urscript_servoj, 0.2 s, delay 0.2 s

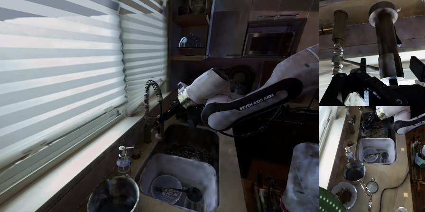R joints -7 -23 4 -146 -7 169 9, 577 -26 518, 70 -8 -71, 11 99 0, 72. Camera 322 528 836, 40 -84 -37, -90 -43 0
servoj([-0.1176, -0.3932, 0.0660, -2.5432, -0.1174, 2.9523, 0.1553])
rq_move(46)

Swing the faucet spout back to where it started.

servoj([-0.1041, -0.4419, 0.0196, -2.5840, -0.1054, 2.9457, 0.1183])
rq_move(140)
